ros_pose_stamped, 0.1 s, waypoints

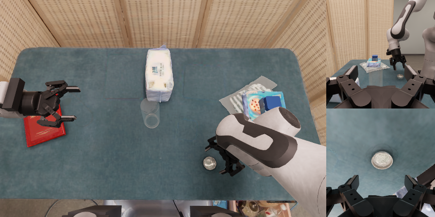R 253 -223 77, -22 38 -90, -86 -51 -1, 84. L 395 237 277, 2 -100 0, -100 -2 0, 85. Camera 154 -24 860, 36 -1 -93, 1 -100 1
right_pose: {position: {x: 0.2534, y: -0.2234, z: 0.0767}, orientation: {x: -0.846, y: 0.483, z: 0.195, w: 0.115}}
right_gripper: {position: 0.0842}
left_pose: {position: {x: 0.3949, y: 0.2375, z: 0.2770}, orientation: {x: 0.504, y: -0.495, z: 0.505, w: 0.496}}
left_gripper: {position: 0.0849}

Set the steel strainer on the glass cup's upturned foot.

right_pose: {position: {x: 0.2535, y: -0.2244, z: 0.0620}, orientation: {x: -0.846, y: 0.484, z: 0.196, w: 0.110}}
right_gripper: {position: 0.0800}
left_pose: {position: {x: 0.3941, y: 0.2374, z: 0.2777}, orientation: {x: 0.503, y: -0.495, z: 0.505, w: 0.497}}
left_gripper: {position: 0.0850}
